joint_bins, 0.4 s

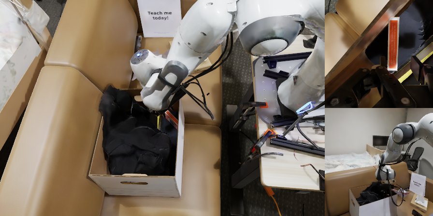R joints 13 53 -12 -113 31 143 25, 483 3 184, -28 11 -95, 72 68 -14, 42. Camera 478 507 1198, 2 -46 -89, -100 -5 0

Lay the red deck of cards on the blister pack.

125 141 132 133 132 136 124 120
